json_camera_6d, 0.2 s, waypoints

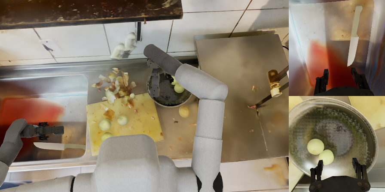R 104 -80 1202, 22 34 91, -96 -9 27, 70. L -526 189 1204, -2 16 99, 6 99 -16, 55. Camera 1476, 0 -36 -93
{"right": {"position": [0.104, -0.080, 1.202], "rotation": [-0.171, 0.936, -0.306, -0.959, -0.087, 0.269], "gripper": 0.070}, "left": {"position": [-0.526, 0.189, 1.204], "rotation": [0.998, -0.058, 0.026, 0.062, 0.985, -0.158], "gripper": 0.055}}

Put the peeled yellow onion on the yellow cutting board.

{"right": {"position": [0.119, -0.093, 1.210], "rotation": [-0.152, 0.939, -0.307, -0.955, -0.060, 0.289], "gripper": 0.072}, "left": {"position": [-0.526, 0.189, 1.204], "rotation": [0.998, -0.060, 0.025, 0.063, 0.985, -0.158], "gripper": 0.055}}
